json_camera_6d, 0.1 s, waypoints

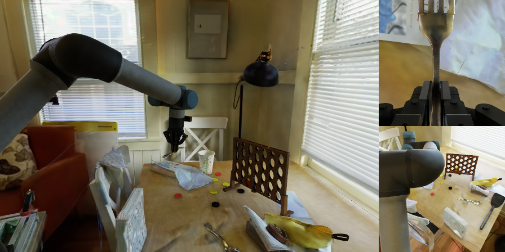R -72 109 1075, -8 98 19, 89 15 -42, 7. Camera 501, 0 -98 -21
{"arm": {"position": [-0.072, 0.109, 1.075], "rotation": [0.445, -0.135, 0.886, 0.892, 0.154, -0.424], "gripper": 0.007}}

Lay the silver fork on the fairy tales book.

{"arm": {"position": [-0.090, 0.100, 1.141], "rotation": [0.540, -0.075, 0.838, 0.829, 0.220, -0.514], "gripper": 0.000}}
